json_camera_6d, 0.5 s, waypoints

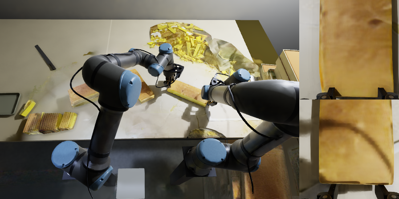R 393 7 1128, -24 40 89, 46 -76 47, 58. L 149 -100 1191, 21 61 77, -45 76 -47, 58. Camera 988, 2 -51 -86
{"right": {"position": [0.393, 0.007, 1.128], "rotation": [-0.857, -0.516, -0.002, 0.456, -0.759, 0.465], "gripper": 0.058}, "left": {"position": [0.149, -0.100, 1.191], "rotation": [0.868, 0.246, -0.432, -0.450, 0.757, -0.473], "gripper": 0.058}}

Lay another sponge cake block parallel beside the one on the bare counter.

{"right": {"position": [0.393, -0.003, 1.113], "rotation": [-0.856, -0.517, -0.004, 0.457, -0.760, 0.463], "gripper": 0.058}, "left": {"position": [0.151, -0.110, 1.175], "rotation": [0.866, 0.248, -0.434, -0.452, 0.759, -0.469], "gripper": 0.058}}
